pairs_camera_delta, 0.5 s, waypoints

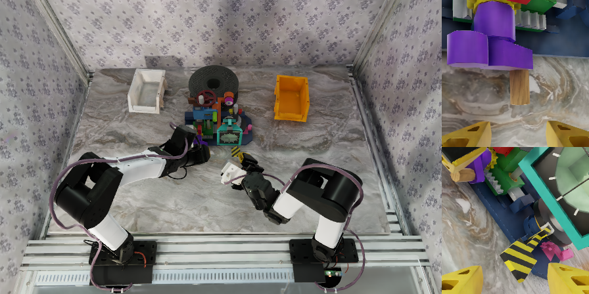R 54 48 981, -38 -62 68, 56 -75 -37, 41. L -72 26 1022, 38 -5 92, 90 -20 -38, 33. Camera 947, -1 -49 -87

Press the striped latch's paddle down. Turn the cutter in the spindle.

R: position x=+1 y=+0 z=-2 rotation rx=+0.2 ry=+0.0 rz=-0.2 grip=-1 | L: position x=+0 y=-4 z=-1 rotation rx=+0.7 ry=-0.3 rz=-0.4 grip=+1
